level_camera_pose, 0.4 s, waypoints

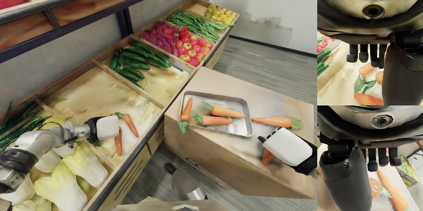R 416 463 134, 37 85 38, -72 1 69, 64, tips -28 72 188, -27 151 197, -32 92 126, -46 99 117, -68 102 119. L -257 501 213, -25 97 5, -94 -23 -24, 72, tips -66 -63 183, -69 -152 190, -57 -90 120, -69 -97 107, -91 -102 104. Camera 830, -3 81 58, 100 4 0
R604616283537585538428501569064t500500500i500500500m500500500r500500500l500500500 L436625303475597505406477476072t500500500i500500500m500500500r500500500l500500500

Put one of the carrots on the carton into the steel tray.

R604618283537585537428501569037t500508497i502484496 L436625303475597505406477476069t500501500
